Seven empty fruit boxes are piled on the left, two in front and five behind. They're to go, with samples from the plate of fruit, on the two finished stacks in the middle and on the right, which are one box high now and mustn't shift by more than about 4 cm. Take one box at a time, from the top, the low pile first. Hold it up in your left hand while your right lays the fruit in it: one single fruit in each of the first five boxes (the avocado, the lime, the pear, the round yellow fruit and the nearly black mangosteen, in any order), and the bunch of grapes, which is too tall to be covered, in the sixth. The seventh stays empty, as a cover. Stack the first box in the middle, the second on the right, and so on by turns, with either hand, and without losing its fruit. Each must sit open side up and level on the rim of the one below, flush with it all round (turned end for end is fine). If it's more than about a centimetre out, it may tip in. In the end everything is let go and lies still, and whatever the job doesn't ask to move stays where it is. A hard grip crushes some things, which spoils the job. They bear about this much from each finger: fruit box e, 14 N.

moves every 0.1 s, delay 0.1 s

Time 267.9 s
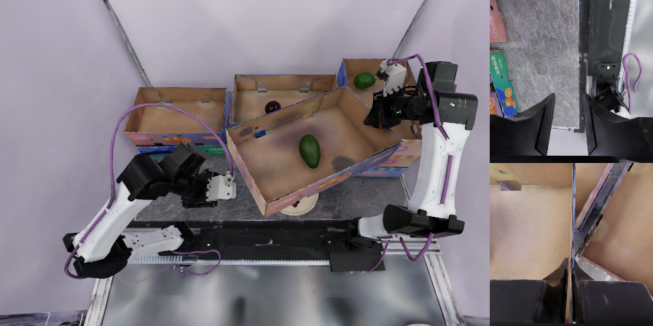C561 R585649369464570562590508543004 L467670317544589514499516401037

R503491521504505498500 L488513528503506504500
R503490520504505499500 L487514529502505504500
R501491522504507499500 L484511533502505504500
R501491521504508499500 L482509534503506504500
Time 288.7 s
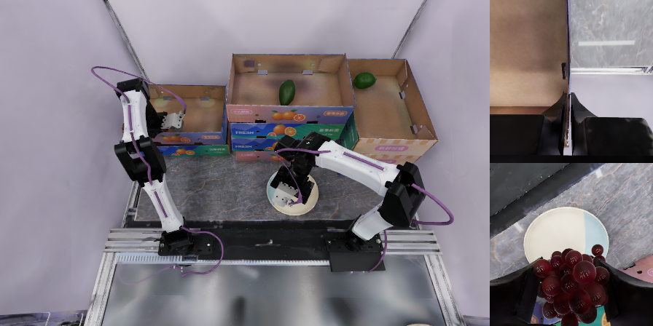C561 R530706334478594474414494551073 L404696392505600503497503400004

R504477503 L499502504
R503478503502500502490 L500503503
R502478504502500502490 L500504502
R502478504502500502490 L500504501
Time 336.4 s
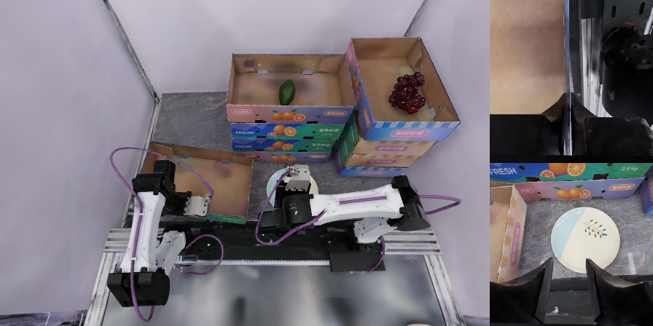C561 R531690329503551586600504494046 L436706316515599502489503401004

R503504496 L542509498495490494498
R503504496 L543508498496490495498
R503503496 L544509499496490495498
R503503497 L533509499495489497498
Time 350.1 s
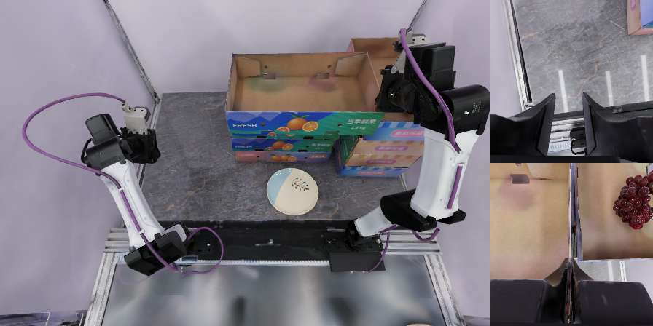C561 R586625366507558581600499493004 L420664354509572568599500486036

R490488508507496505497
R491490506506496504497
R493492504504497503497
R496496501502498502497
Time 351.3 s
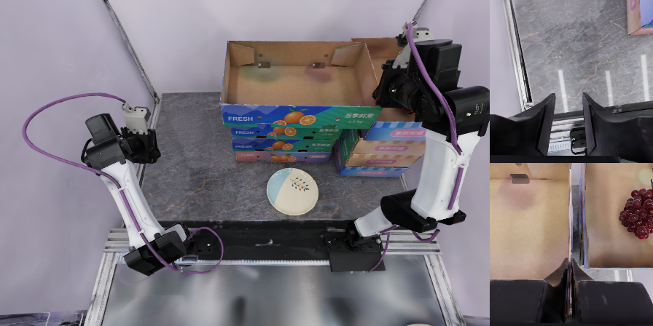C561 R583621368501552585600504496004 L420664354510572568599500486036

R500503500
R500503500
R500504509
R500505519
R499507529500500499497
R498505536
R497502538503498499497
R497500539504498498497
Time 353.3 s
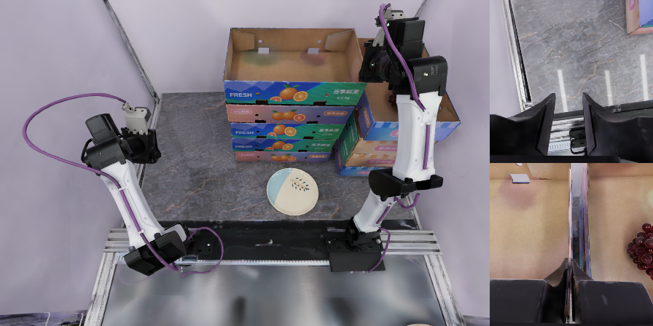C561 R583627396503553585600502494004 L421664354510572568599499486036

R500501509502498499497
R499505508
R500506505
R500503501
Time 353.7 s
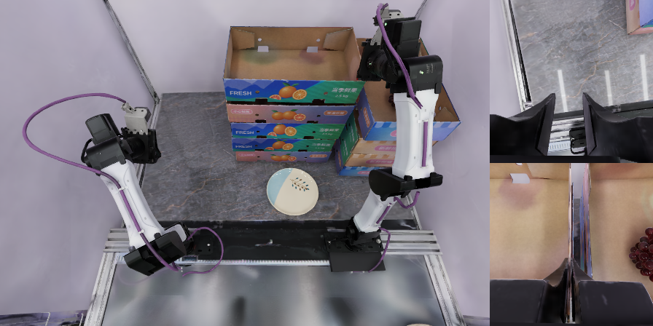C561 R582629399503552585600503495004 L421664354510572568599499486036

R500503501
R500504501499498498497
R500504501498498498497
R500504501498498498497
R500504501499498498497
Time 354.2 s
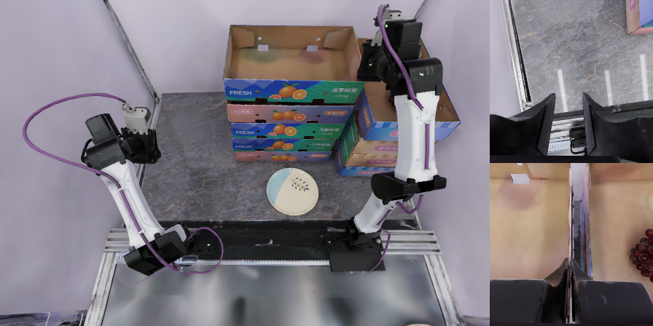C561 R582628399503551586600503495004 L421664354510572568599499486036

R500504501
R500504501
R501504501
R501504501
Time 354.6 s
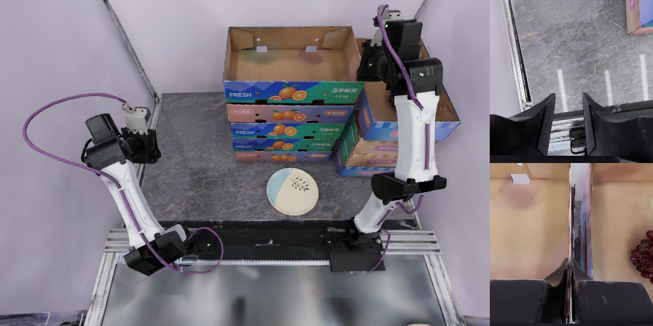C561 R582628399501551586600503497004 L421664354510572568599499486036

R501503501
R502503501
R501504501
R501503501
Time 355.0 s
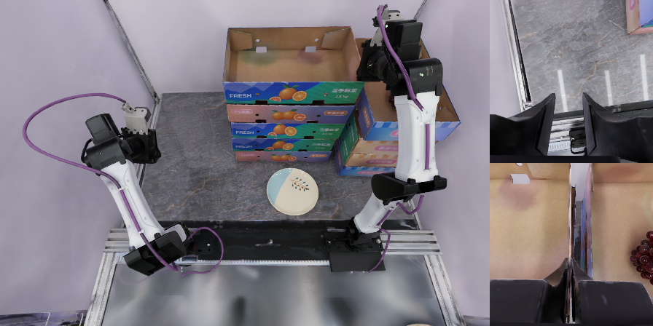C561 R582628399501550586600503497004 L421664354510572568599499486036

R501505501
R501507501
R501507501
R501507501
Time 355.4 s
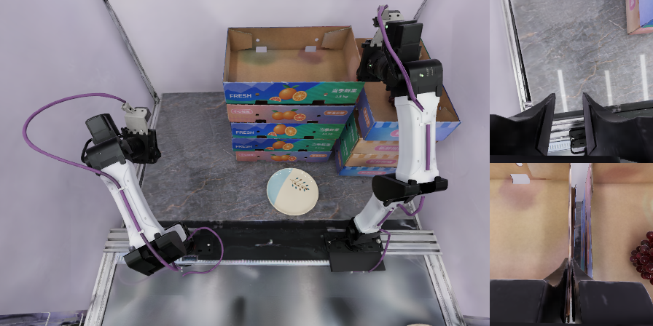C561 R582628398501550587600503497004 L421664354510572568599499486036

R501508502497501499527
R501508502497501499527
R501502500499501499523
R499496497501500499500
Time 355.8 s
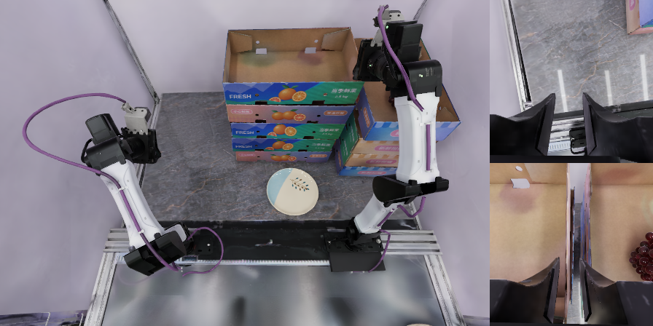C561 R582629400502549587600503497029 L421664354510572568599499486036

R499478493507500499500
R500462490513500499500
R500448484518500499500
R502437479523501499500
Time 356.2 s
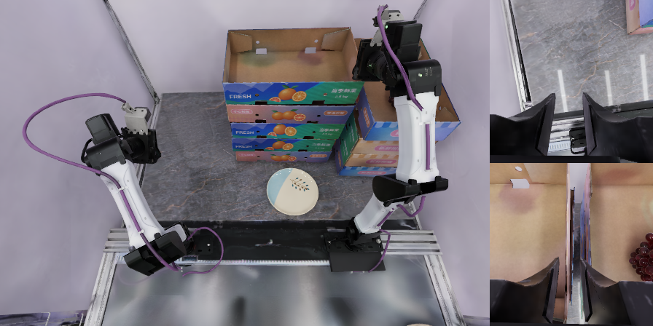C561 R582629400502549587600502497030 L421664354510572568599499486036

R503438465522501499500
R503442453520500500500
R502455455515500500500
R502468455511500500500
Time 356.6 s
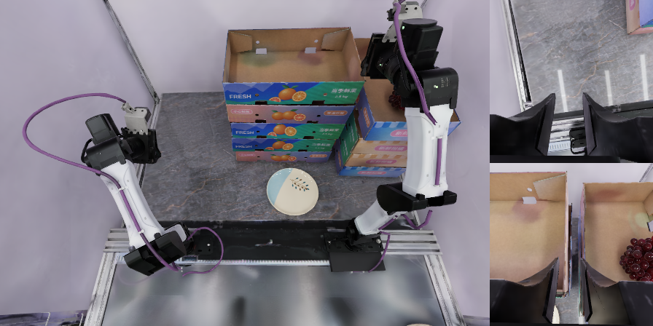C561 R584616392502535594600502497030 L421664354510572568599499486036

R501480456506500499500
R501489457503500499500
R502490458
R503493460
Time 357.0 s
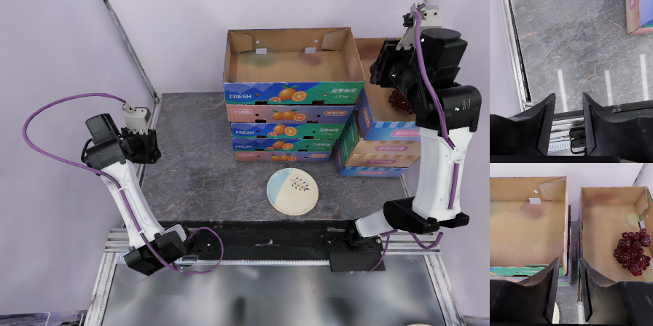C561 R584610380502529596600502497030 L421664354510572568599499486036

R503495465501501500500
R502496471
R502498477
R502499481499501500500
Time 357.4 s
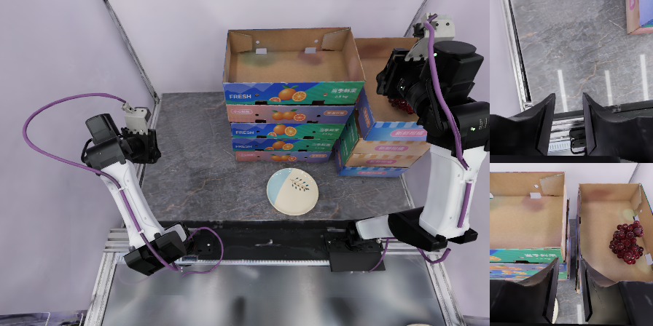C561 R585609371502528596600502497030 L421664354510572568599499486036

R501499482
R501497482
R501494481
R502492479
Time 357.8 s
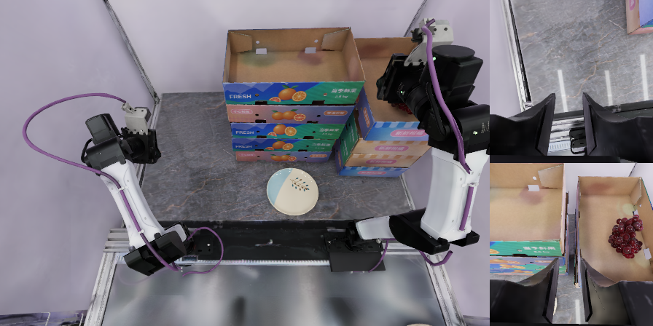C561 R585611369503531595600500497030 L421664354510572568599499486036

R501492481
R501492485
R501493489
R500495492
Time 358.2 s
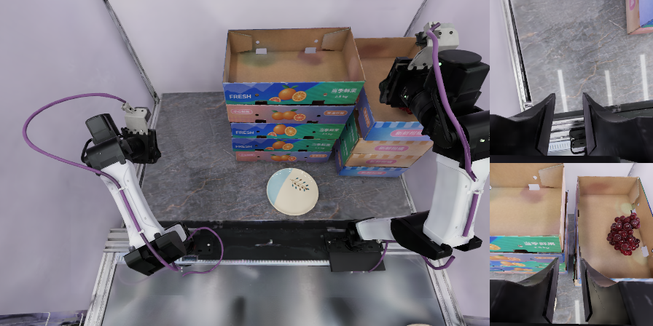C561 R586610366503530595600500497030 L421664354510572568599499486036

R500495493
R500495493
R500494493
R501494494
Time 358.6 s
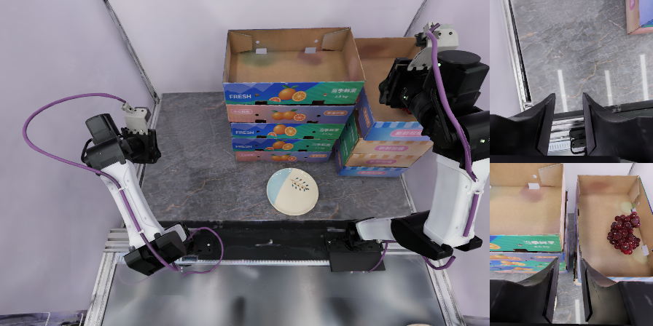C561 R586610365503531595600501497030 L421664354510572568599499486036

R501494495
R501495496
R500498498
hold
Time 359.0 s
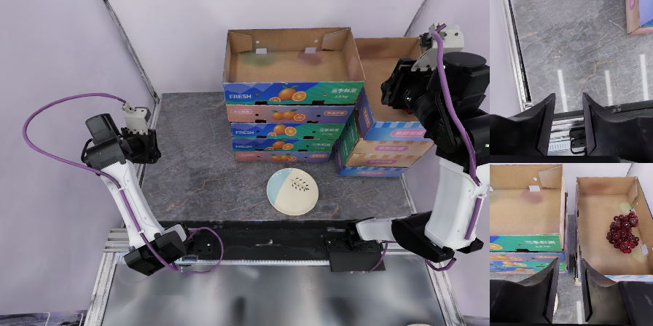C561 R586609364503529596600502496030 L421664354510572568599499486036

hold
R499501502
R499501502
R499501502
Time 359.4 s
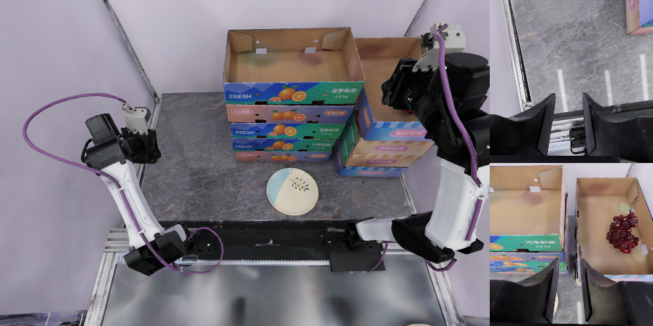C561 R586609363503529596600502496030 L421664354510572568599499486036

R500501502
hold
hold
hold
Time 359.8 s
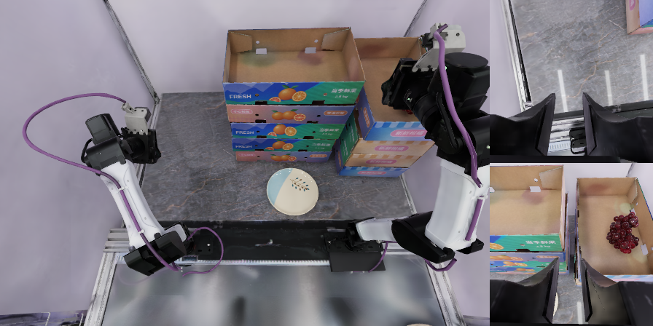C561 R586609363503529596600502496030 L421664354510572568599499486036

hold
hold
hold
hold
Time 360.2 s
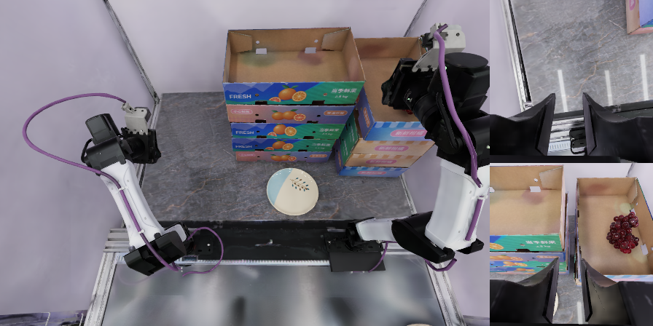C561 R586609363503529596600502496030 L421664354510572568599499486036

done
